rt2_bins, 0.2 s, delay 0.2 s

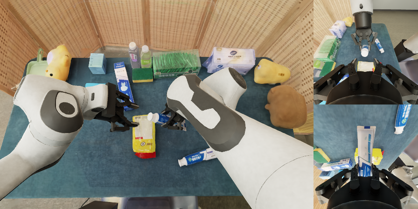R 457 -42 164, -14 52 -84, -99 -16 7, 38. L 439 69 242, 9 -69 -72, -99 -14 0, 55. Camera 263 -20 831, 35 2 -93, 8 -100 1

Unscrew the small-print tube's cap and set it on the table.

0 128 128 128 127 128 127 255 128 128 128 128 128 128 89
